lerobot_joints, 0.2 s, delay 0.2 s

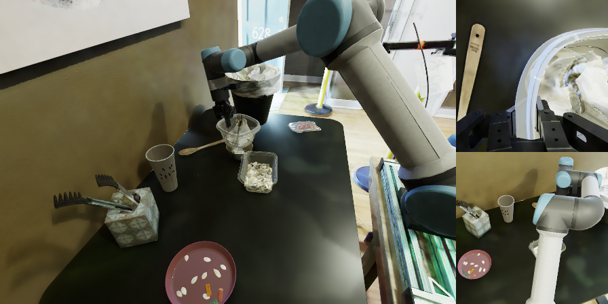R joints -208 -42 63 -97 -90 87, 694 -222 148, -22 11 -97, -87 42 25, 8. Camera 342 555 627, 33 -73 -60, -92 -38 -6
{"j1.pos": -208.2, "j2.pos": -41.9, "j3.pos": 63.3, "j4.pos": -97.0, "j5.pos": -90.4, "j6.pos": 87.5, "grip.pos": 9}

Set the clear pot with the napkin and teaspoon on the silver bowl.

{"j1.pos": -208.2, "j2.pos": -41.5, "j3.pos": 63.6, "j4.pos": -97.5, "j5.pos": -90.4, "j6.pos": 87.5, "grip.pos": 0}
